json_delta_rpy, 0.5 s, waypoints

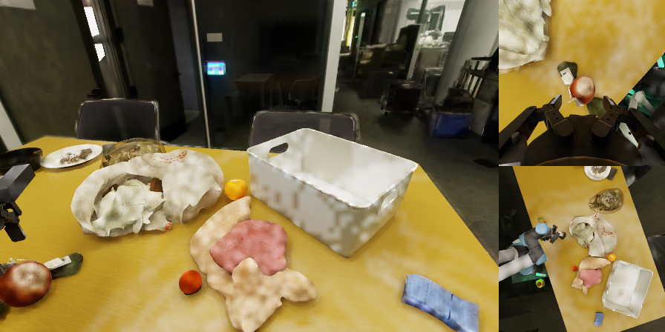R 256 220 115, -1 0 -100, -75 -66 1, 85. Camera 116 -335 470, 81 33 -48, 36 -93 -3

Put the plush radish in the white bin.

{"arm": {"position": {"x": -2.6, "y": 3.0, "z": -76.5}, "rotation": {"roll": 0.0, "pitch": 0.1, "yaw": 0.0}}}
